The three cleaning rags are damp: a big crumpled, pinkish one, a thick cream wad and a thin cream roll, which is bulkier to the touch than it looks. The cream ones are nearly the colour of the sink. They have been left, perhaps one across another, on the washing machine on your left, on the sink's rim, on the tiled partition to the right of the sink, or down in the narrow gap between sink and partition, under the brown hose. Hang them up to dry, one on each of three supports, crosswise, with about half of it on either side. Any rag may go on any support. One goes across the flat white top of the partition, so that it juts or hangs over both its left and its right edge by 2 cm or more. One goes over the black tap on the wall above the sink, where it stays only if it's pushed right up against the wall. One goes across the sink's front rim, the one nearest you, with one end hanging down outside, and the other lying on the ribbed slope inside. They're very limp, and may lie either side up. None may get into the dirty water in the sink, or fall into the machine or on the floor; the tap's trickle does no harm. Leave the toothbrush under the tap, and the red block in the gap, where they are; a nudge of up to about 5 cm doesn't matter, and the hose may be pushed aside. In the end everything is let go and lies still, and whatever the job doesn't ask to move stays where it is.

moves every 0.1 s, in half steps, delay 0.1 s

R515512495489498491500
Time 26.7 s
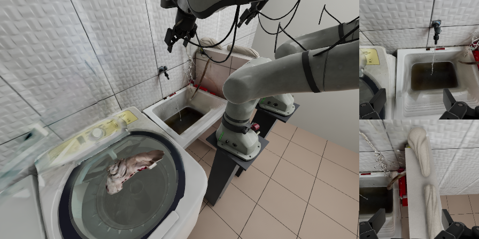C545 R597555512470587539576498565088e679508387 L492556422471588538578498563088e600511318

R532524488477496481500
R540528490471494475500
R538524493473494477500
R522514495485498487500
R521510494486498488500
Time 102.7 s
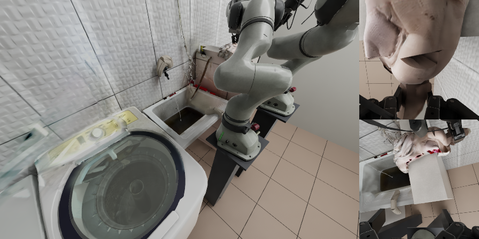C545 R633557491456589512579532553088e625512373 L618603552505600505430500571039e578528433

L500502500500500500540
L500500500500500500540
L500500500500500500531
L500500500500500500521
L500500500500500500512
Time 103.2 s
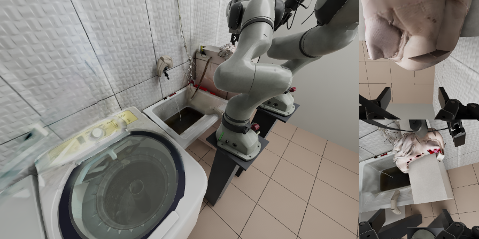C545 R633557491456589512579532553088e625512373 L617603552505600505430500571087e578528433

hold
hold
hold
hold
hold
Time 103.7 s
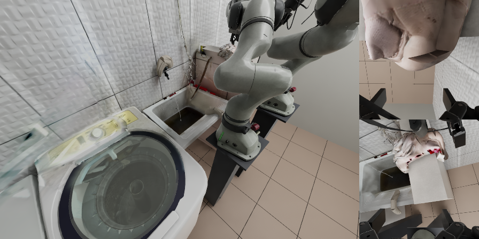C545 R633557491456589512579532553088e625512373 L617603552505600505430500571088e578527433

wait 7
L500466500503500497500
L498432499505500494500
L498408496506500492500
L497418492506500492500
L497428492506500492500
L491424489505500494500
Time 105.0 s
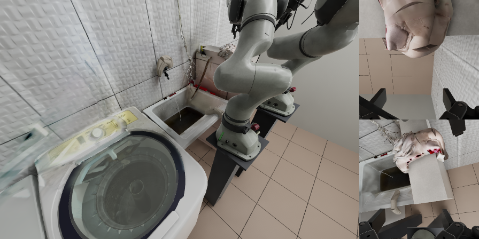C545 R633557491456589512579532553088e625512373 L616581551511599512429499571088e575518428

L477414481
L470412474
L463414469
L463416469
L480454480
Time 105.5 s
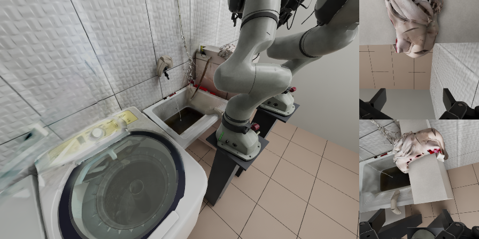C545 R633557491456589512579532553088e625512373 L608559545511599512429499571088e572510422

L495490493
L506512502
L505504504e510500498
L501494498e510498495
hold
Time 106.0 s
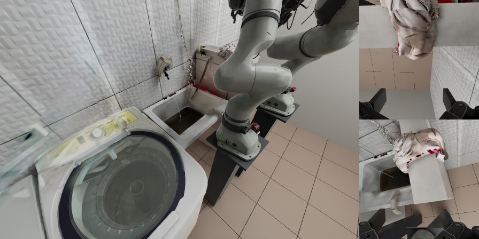C545 R633557491456589512579532553088e625512373 L608559545512599512429500571088e571508421

hold
hold
hold
hold
hold
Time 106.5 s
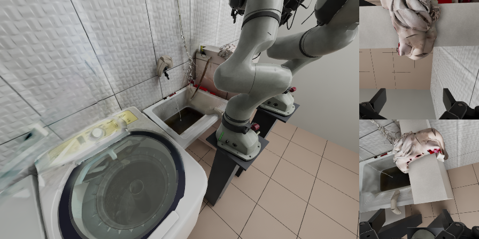C545 R633557491456589512579532553088e625512373 L608559545512599512429500571088e572508421

hold
hold
hold
hold
hold
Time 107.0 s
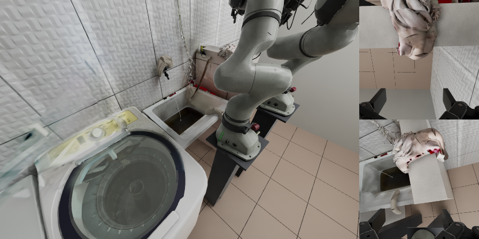C545 R633557491456589512579532553088e625512373 L608559545512599512429500571088e572508421

hold
hold
hold
hold
hold
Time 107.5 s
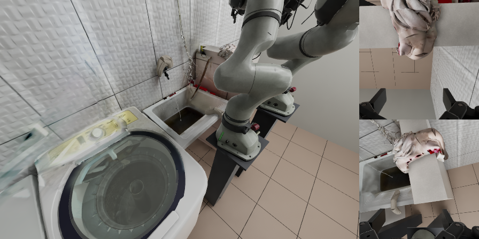C545 R633557491456589512579532553088e625512373 L608559545512599512429500571088e572508421

hold
hold
hold
hold
hold
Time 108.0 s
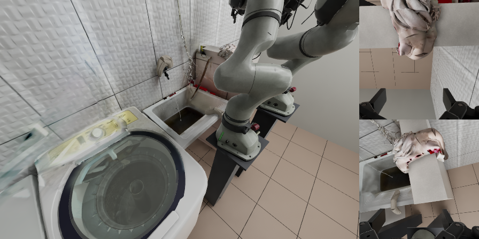C545 R633557491456589512579532553088e625512373 L608559545512599512429500571088e572508421

done
